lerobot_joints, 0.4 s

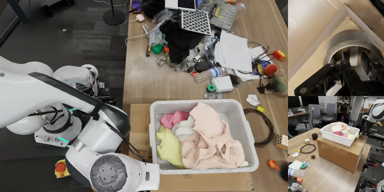R joints 0 -19 -40 -154 -5 144 -74, 347 -246 291, 17 8 -98, -65 76 -5, 22. Camera 357 -295 1008, 3 46 -89, 100 -4 1
{"j1.pos": -0.1, "j2.pos": -18.6, "j3.pos": -39.9, "j4.pos": -153.7, "j5.pos": -5.3, "j6.pos": 144.2, "j7.pos": -74.2, "grip.pos": 25}

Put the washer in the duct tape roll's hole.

{"j1.pos": -1.2, "j2.pos": -20.5, "j3.pos": -38.6, "j4.pos": -152.7, "j5.pos": -6.8, "j6.pos": 141.4, "j7.pos": -72.6, "grip.pos": 25}
